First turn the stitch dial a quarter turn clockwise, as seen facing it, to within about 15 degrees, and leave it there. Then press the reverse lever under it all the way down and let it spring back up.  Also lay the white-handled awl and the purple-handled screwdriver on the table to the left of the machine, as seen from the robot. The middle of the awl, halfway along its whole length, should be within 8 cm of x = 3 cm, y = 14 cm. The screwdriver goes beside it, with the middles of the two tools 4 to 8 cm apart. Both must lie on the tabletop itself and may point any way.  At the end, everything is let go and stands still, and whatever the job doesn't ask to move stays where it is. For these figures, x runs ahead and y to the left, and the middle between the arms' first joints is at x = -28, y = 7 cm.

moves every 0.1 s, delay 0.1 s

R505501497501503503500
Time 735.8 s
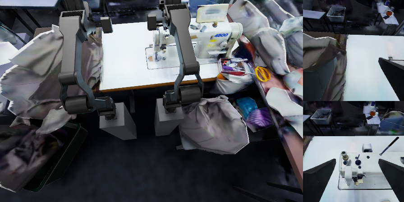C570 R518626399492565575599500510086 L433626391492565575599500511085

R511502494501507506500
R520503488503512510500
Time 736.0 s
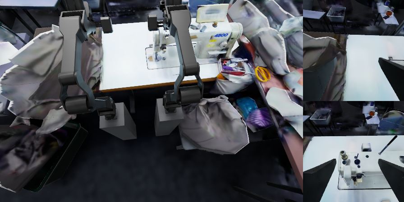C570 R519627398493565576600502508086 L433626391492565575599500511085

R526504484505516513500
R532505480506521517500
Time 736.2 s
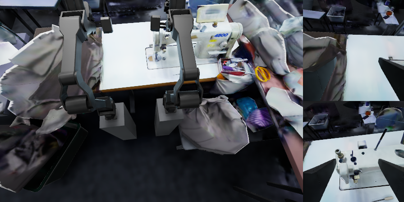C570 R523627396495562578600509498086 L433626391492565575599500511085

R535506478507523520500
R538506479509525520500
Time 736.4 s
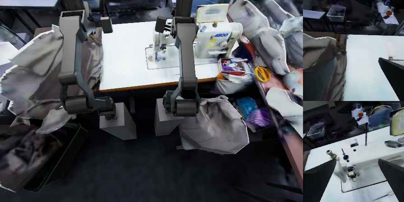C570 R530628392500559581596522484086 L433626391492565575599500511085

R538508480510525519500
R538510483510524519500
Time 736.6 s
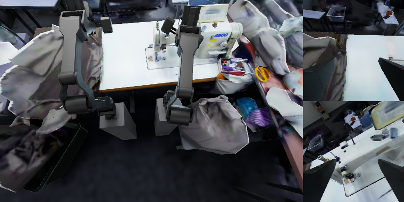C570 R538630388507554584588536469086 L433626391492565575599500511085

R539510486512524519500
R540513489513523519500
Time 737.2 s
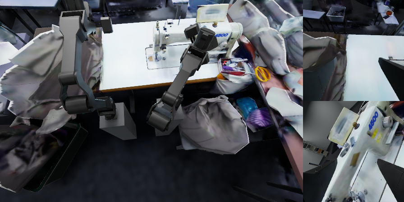C570 R562638382532538587544575450078 L433626391492565575599500511085

R548527504520518519500
R551529506521516519491
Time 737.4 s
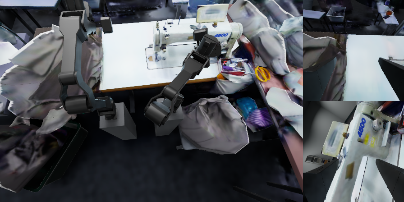C570 R569642382538534586531583454076 L433626391492565575599500511085

R551531507522514519500
R550529507522511517492
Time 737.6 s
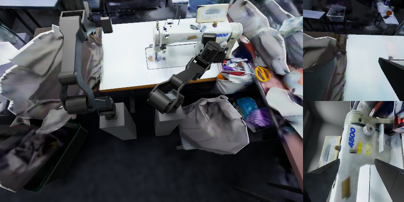C570 R582649384546525585510594467066 L433626391492565575599500511085

R546527507521509516500
R537521505517506512494
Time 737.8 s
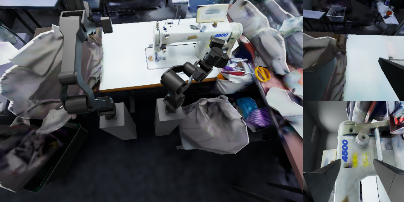C570 R592655385550518585497598481062 L433626391492565575599500511085

R528517504512504509500
R516510503507502505500
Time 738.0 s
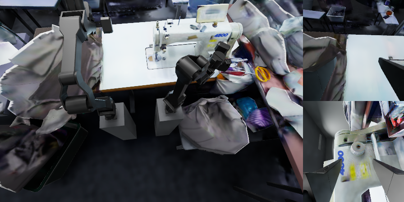C570 R598659386552513584488599492059 L433626391492565575599500511085

R509505502505501503500
R504502501
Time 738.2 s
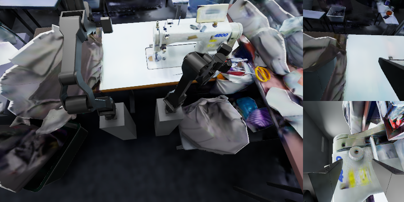C570 R601661387553511584485599497058 L433626391492565575599500511085

hold
hold
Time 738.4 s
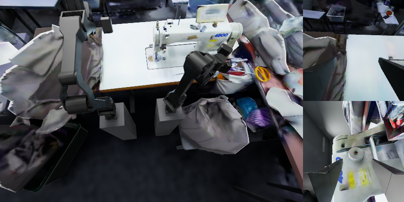C570 R602662387553510584485599498058 L433626391492565575599500511085

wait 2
R506500508
R511500516
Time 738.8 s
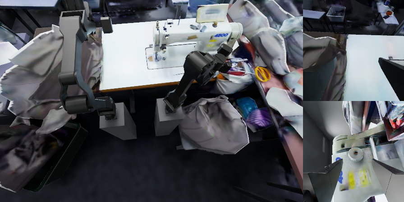C570 R602662388553510584484599498058 L433626391492565575599500511085

R513501520
R514502520
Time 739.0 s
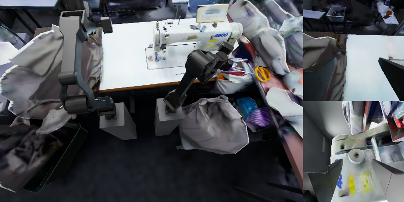C570 R604662391553510584485599498058 L433626391492565575599500511085

R511501516
R508501513
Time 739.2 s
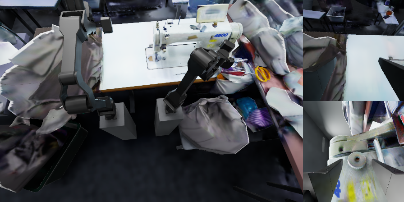C570 R607662395553510584485599498058 L433626391492565575599500511085

R504501506500500501471
R502500502500500501471
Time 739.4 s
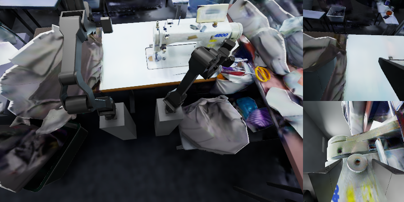C570 R608663397553510584485599498058 L433626391492565575599500511085

R501500500500500500484
R500501500500500500491
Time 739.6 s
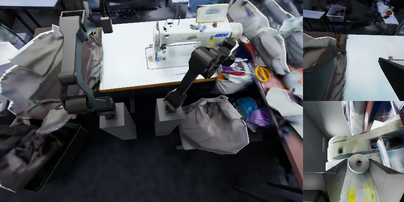C570 R608662398553510584484599498039 L433626391492565575599500511085

R500502500500500501491
R500502499499500501491
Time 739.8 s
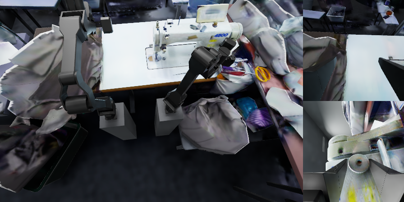C570 R608662398553510584485599498039 L433626391492565575599500511085

R500501500499500505490
R500502500499500510490
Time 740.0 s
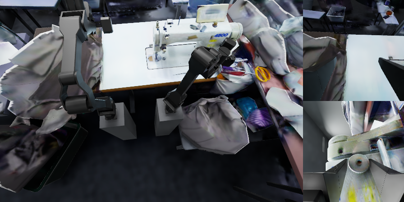C570 R608662398553511584483599498039 L433626391492565575599500511085

R500501500498501516490
R500501500497501520490
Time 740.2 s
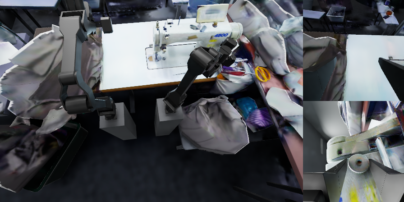C570 R608662398552515584476597497039 L433626391492565575599500511085

R500501500497502523490
R500502499496503524490
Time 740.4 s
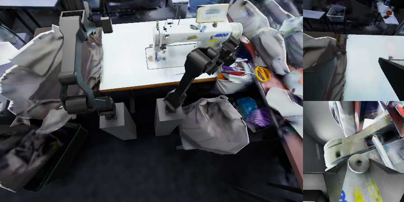C570 R608662398550525583461592496039 L433626391492565575599500511085

R499501500495504524490
R499502499494504525490
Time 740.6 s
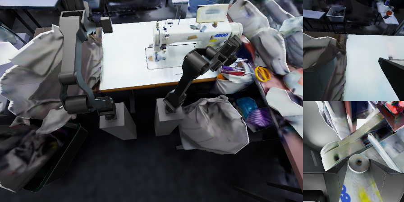C570 R608662398547536581446584494039 L433626391492565575599500511085

R500502499494504524490
R499502500493504524490
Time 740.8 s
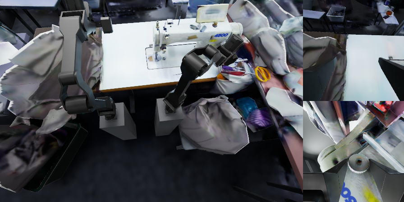C570 R608663397542547578433574492039 L433626391492565575599500511085

R499502499492505524490
R499501499491505523490
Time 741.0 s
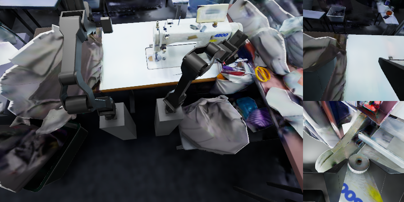C570 R608663397536557574422561491039 L433626391492565575599500511085

R498501499490504523490
R498502499489503523490
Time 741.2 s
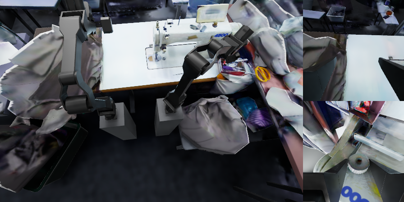C570 R608663397529567568413548490039 L433626391492565575599500511085

R498502499488503523490
R498501498487503522490
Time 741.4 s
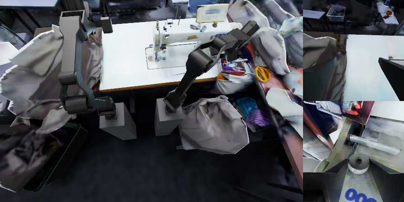C570 R608663397519576562406533489039 L433626391492565575599500511085

R497501499486502521490
R497501498486501521490
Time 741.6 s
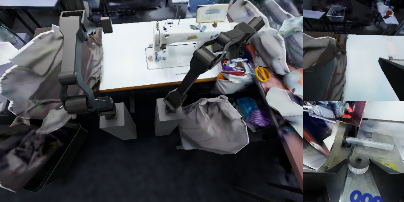C570 R608663397509583555402517489039 L433626391492565575599500511085

R498501498488500519490
R498500499489500516490
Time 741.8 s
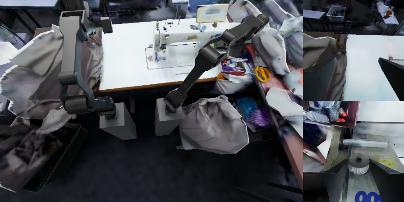C570 R608663397497588547401503489039 L433626391492565575599500511085

R499501500492500511490
R499501499494500508490
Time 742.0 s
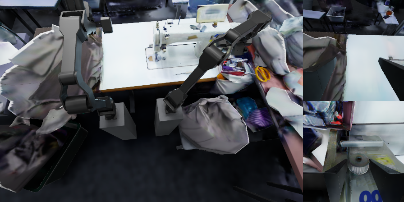C570 R608663397489591540401492489039 L433626391492565575599500511085

R498501498497499505490
hold
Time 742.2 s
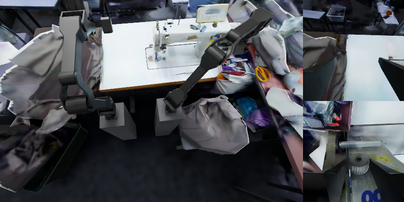C570 R608663397484591538401488489039 L433626391492565575599500511085

R499501500499500500521
R499501500499500500521
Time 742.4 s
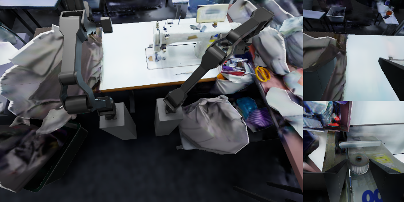C570 R608663397483591537402487489041 L433626391492565575599500511085

R500500500500500500515
hold
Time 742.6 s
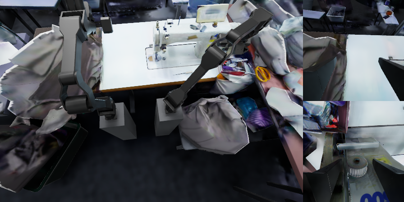C570 R607664397482592535402485489060 L433626391492565575599500511085

hold
hold
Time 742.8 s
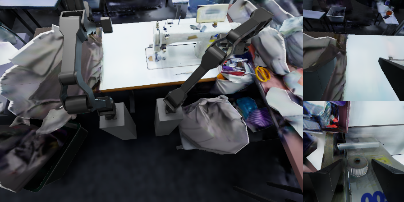C570 R607663396482592536402485489058 L433626391492565575599500511085

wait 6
R500498490
R501495480
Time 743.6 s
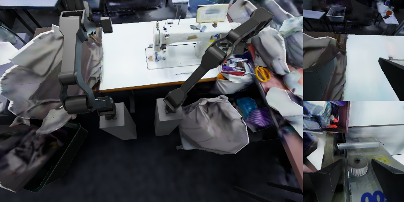C570 R607663396482592536402485489058 L433626391492565575599500511085

R496497479502500496490
R490500483505500491490
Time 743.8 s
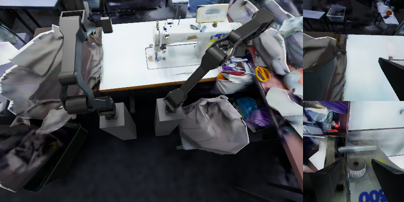C570 R607662391483592536402486489054 L433626391492565575599500511085

R481506493510499485479
R477509498513500482485
